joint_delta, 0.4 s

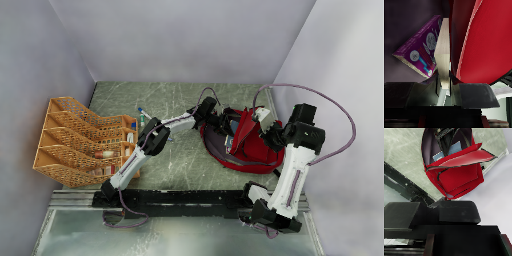R joints -22 59 86 -93 -24 -66, 163 -328 289, 50 24 -83, 70 -68 22, 0. L joints -48 150 120 -1 54 -59, 303 -244 98, -25 -92 -30, -16 -27 95, 19. Camera -185 -18 960, 52 -2 -85, 0 -100 3

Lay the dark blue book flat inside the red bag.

L496513511492456512481
